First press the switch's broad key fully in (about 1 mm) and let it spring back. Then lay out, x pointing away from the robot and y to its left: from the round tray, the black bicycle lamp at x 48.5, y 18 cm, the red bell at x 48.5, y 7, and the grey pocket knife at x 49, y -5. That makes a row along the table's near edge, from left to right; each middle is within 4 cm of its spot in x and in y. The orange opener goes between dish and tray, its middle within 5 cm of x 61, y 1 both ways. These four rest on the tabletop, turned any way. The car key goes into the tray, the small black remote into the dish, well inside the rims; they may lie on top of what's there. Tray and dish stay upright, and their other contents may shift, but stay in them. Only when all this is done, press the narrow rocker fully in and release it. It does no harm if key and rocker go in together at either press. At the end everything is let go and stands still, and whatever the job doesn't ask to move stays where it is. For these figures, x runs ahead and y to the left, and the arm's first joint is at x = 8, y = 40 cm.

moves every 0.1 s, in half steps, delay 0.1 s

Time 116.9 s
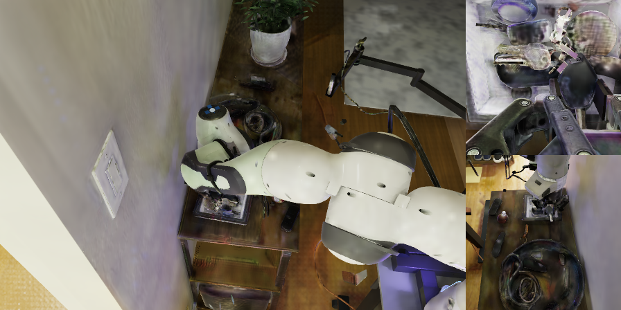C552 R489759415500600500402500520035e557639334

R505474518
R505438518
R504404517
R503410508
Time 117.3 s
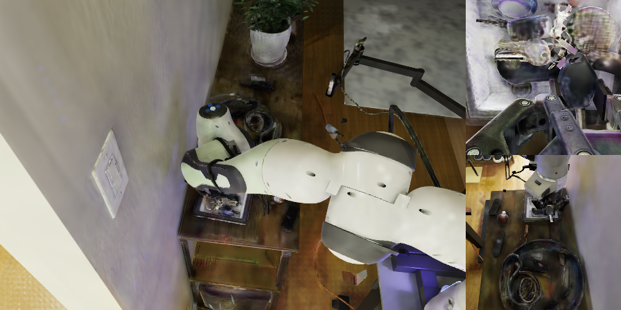C552 R489758417500600501402500521035e557639334

R504426496
R508452488
R513472488497496495490
R516480491498496493490
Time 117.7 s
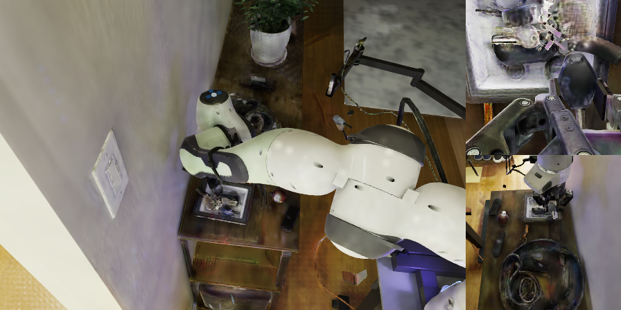C552 R488750418497600500402497522035e559635334

R515482492500498494490
R511482494
R508486494
R507492495
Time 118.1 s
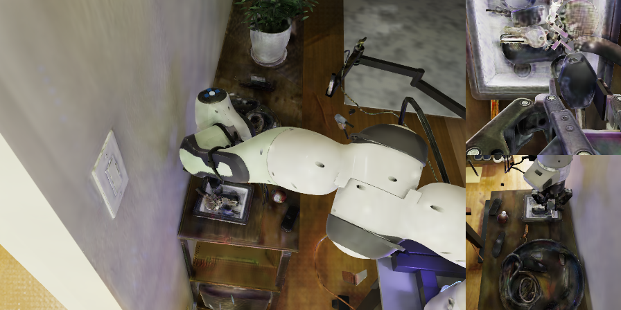C552 R489748418500600500402500520035e559634333

R504498498
hold
R500504503
R497504503
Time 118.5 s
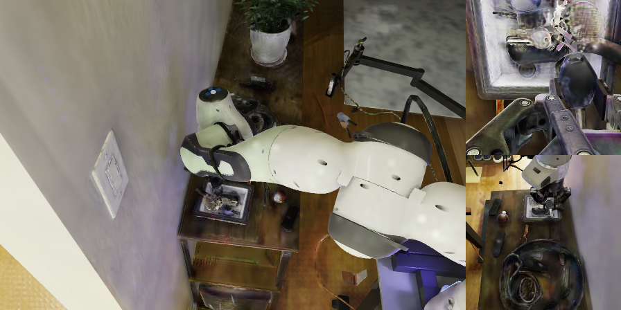C552 R490747417500600500402500521035e559632333

R496502502
R496502502
R496502502
R496502502
R497502503
R497502503
R501496533504500501490
R505490563510500501490
R509486586514500502490
R510488603516500503490
R507492610516498503490
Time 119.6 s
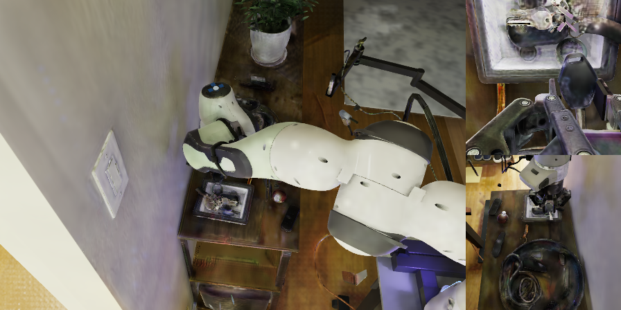C552 R492745423500600504402499522035e560632334

R505496609517496502490
R504502613517496502490
R503508615520494502490
R502512612520494502490
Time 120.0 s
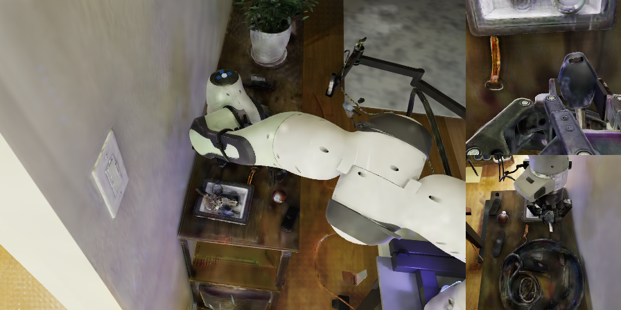C552 R494742437498599511403495524035e561634339

R504514613521494500490
R503516615520494499490
R502516612518494500490
R501516613518494500490
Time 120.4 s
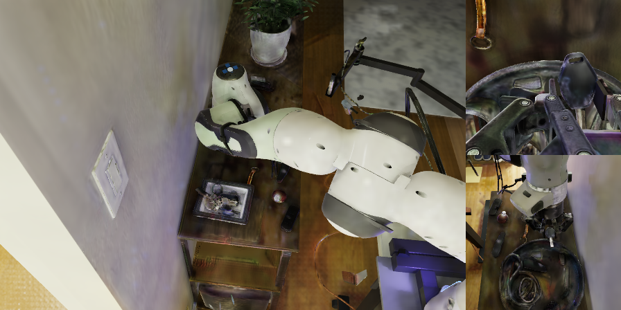C552 R497742451496598519403492524035e561639345

R503516615518494500490
R502516612518494500490
R501520613520494499490
R503526615521494500490
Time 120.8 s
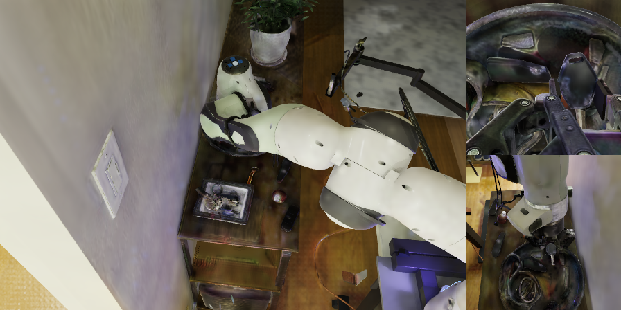C552 R499741466495596527404489524035e563645352

R501530608521494500490
R499560582516494500490
R495586560510494498490
R489584536507494498490
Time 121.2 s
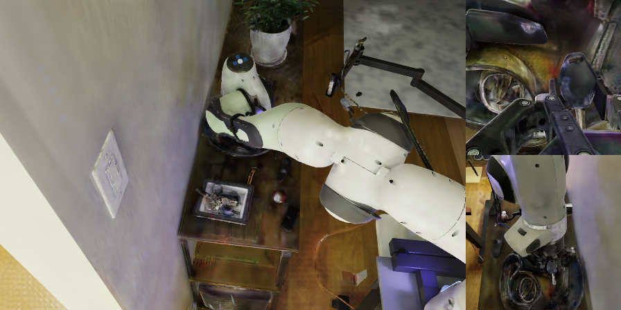C552 R501744479495594534404486523035e565653359

R486580522506496500490
R484570515
R485558511
R488548511
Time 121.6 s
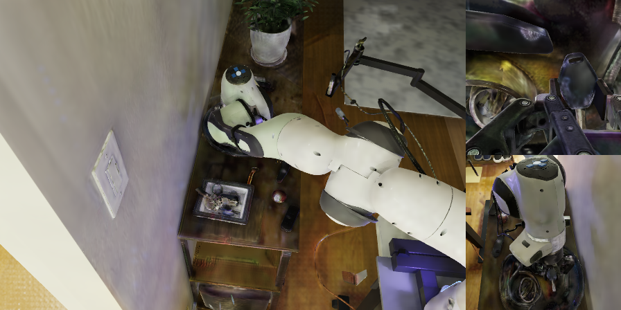C552 R501754481496593536403487521035e566662362

R491536510
R494528510
R492524509
R493522507
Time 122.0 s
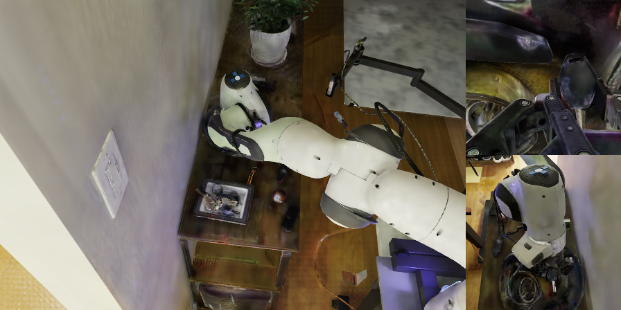C552 R500757482496593536403487521035e567665363

R493522507500498503516
R495522506499498501516
R495522506499498501516
R495522506499498501511
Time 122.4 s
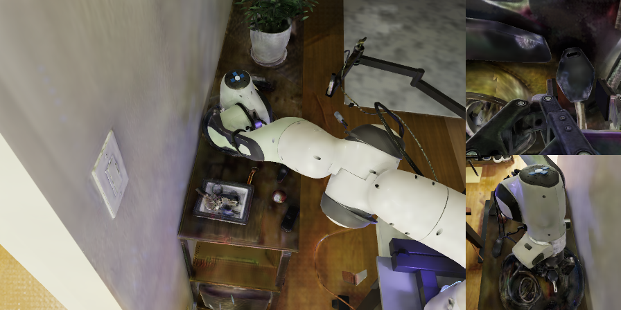C552 R500757482495593537403487521045e568666363

R496504502
R497484497e501478501
R496448496
R494420492
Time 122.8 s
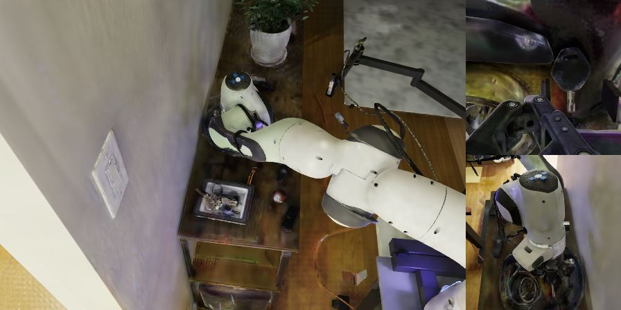C552 R500758483495593537403487520051e569667365

R506402466483508501505
R523402438467516501505
R529430435467514498505
R524454443476510500500
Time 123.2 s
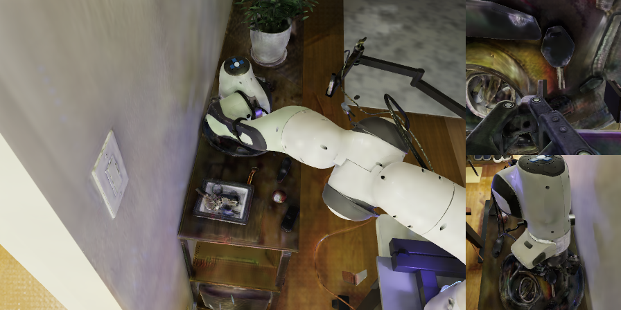C552 R500747482496594533404487524055e569661365

R516480455486504498500
R513500461491502498500
R512504465493500496500
R509500468493500496500
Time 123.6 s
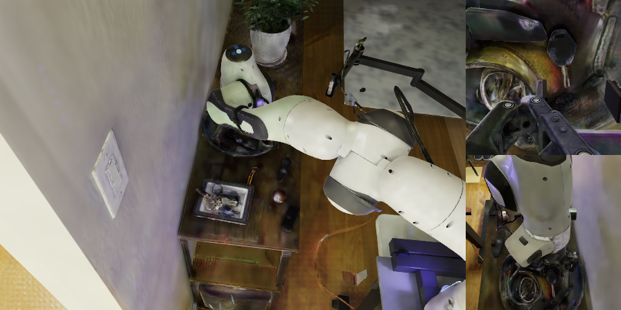C552 R501743480496596527405488527056e569655364

R511496475494500498500
R520500483494502498500
R529508491494504498500
R532516497496502496500
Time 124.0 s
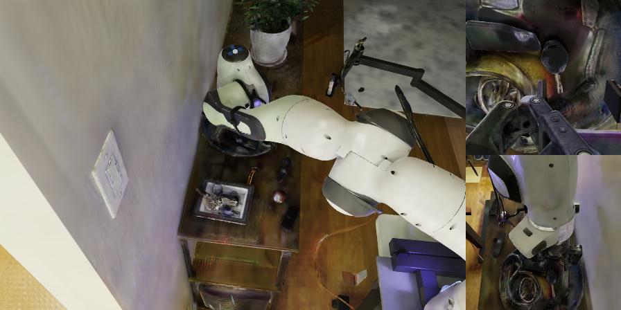C552 R499741476495596526404488527056e567653362

R524516500
R511512502
R500504503
R495500503
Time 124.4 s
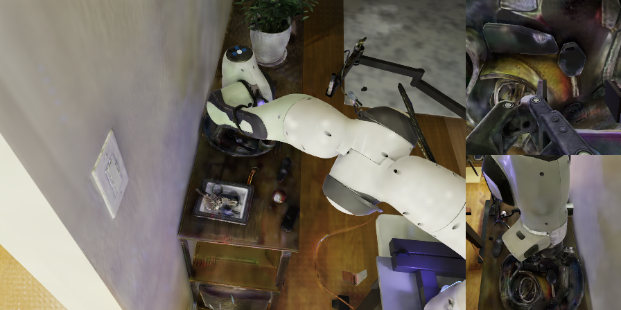C552 R503743475497597524405490528056e567651362

R493498505
R495498506
R496498507
R496498507
R496498507
R496498507
R496498507
R499500507
R500502506
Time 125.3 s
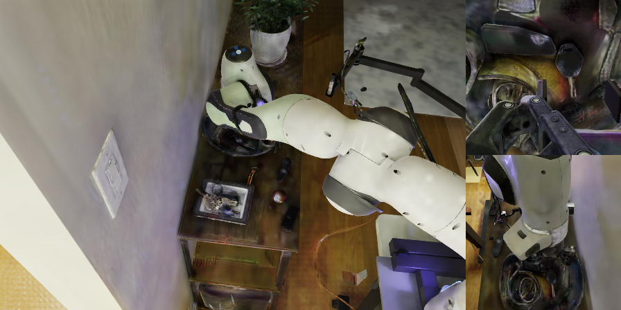C552 R502743475497597524404490527056e567651362

R502502507
R500504506
R502504504
R500504503
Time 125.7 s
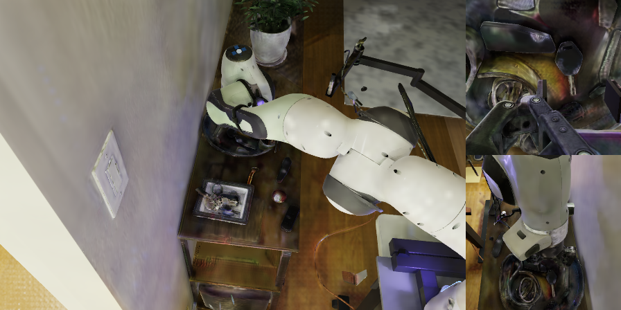C552 R502742476497597525404490528056e567651362

R499506501
R499506501
R499504499e499504499
R499504489500500500500e495494490
R500502473497502500500e487482478
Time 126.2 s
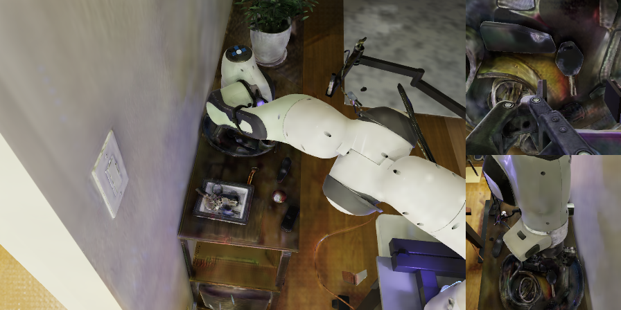C552 R502743476497597525404490527056e567652362

R500500452e481466461
R503500428493502502500e472448441
R513498402490504502500e467428420
R524492380486506504500e467408401
